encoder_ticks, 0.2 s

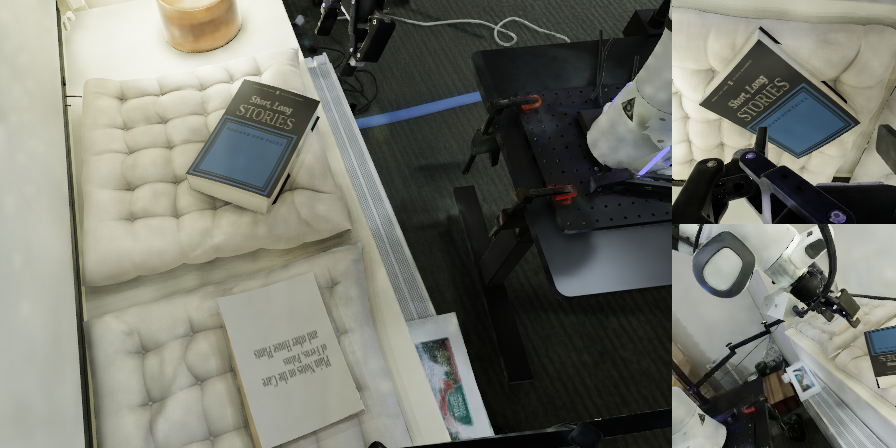R joints 16 -14 -23 -148 6 159 -30, 524 -49 253, 40 12 -91, -28 96 0, 78. Camera 589 486 749, -6 -47 -88, -99 13 0
2231,1893,1783,363,2116,3862,1711,78

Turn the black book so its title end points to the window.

2247,1899,1763,375,2141,3863,1671,78
